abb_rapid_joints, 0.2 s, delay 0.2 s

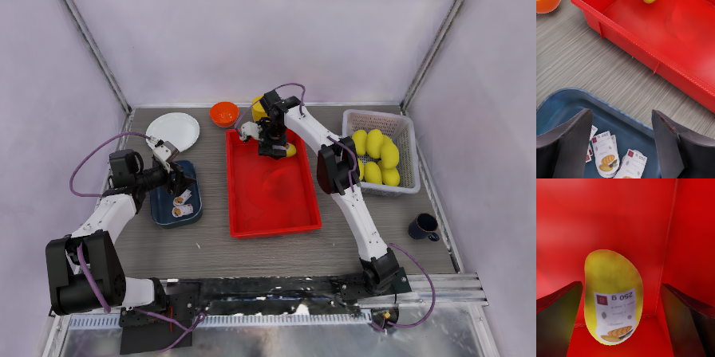R joints 23 149 140 -64 -11 -66, 507 -80 43, 17 29 -94, 98 0 18, 76. L joints 4 80 43 2 50 28, 356 211 152, 58 -73 -37, -78 -62 1, 58. Camera -162 21 923, 52 -6 -85, -11 -99 0
T_ROB_R: MoveAbsJ [23.3,149.3,139.8,-64.3,-11.3,-66.4], vmax, fine, tool0;
T_ROB_R: g_MoveTo 75.7;
T_ROB_L: MoveAbsJ [4.2,80.0,42.8,2.2,50.2,28.2], vmax, fine, tool0;
T_ROB_L: g_MoveTo 57.6;

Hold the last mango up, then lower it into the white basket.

T_ROB_R: MoveAbsJ [23.3,149.1,137.8,-63.5,-11.0,-65.5], vmax, fine, tool0;
T_ROB_R: g_MoveTo 77.0;
T_ROB_L: g_MoveTo 58.1;
